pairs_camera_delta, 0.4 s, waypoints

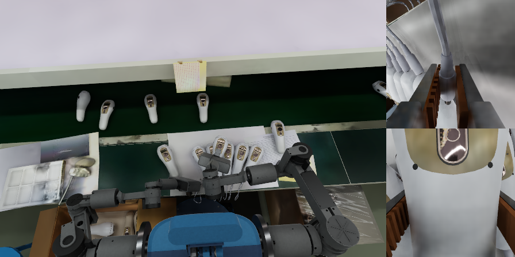R 117 147 1075, 19 -5 98, 94 28 -17, 51. L 30 279 1090, 67 17 72, -73 -2 69, 9. Camera 1124, -2 -46 -89

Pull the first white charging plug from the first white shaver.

R: position x=-3 y=+3 z=-1 rotation rx=+0.0 ry=+0.0 rz=-0.2 grip=-42 | L: position x=+0 y=+0 z=+0 rotation rx=+0.0 ry=+0.0 rz=+0.1 grip=-9
